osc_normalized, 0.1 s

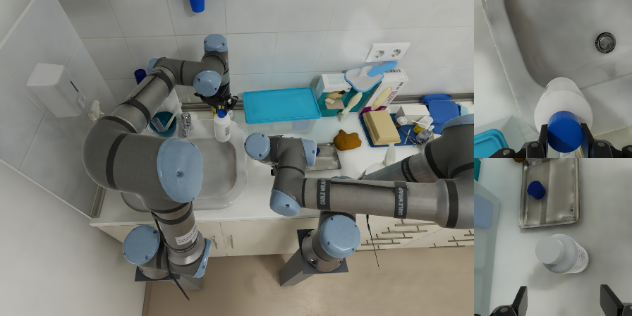R 317 -159 155, 37 -34 -86, -93 -4 -37, 72. L 521 55 214, 0 0 -100, 30 95 0, 35. Camera -195 12 1015, 52 -1 -85, -4 -100 -1

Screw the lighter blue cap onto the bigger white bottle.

[0.009, -0.014, 0.004, 0.012, 0.004, -0.015, -0.53, 0.016, 0.016, 0.001, 0.000, 0.000, -0.012, 1.00]
